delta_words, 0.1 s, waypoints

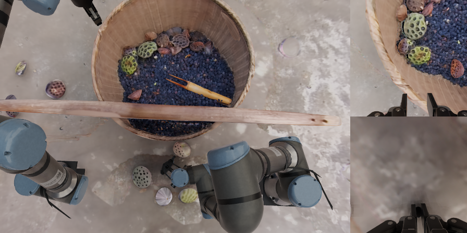R -12 1292 -34, 0 100 0, 61 0 80, 10. L -319 745 553, 1 100 3, 55 2 -83, 29. Camera 1307, -3 97 23, 100 3 0

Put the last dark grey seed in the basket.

R left 1 up 18 tipaway 0 close 10 L up 1 tipaway 0 open 1
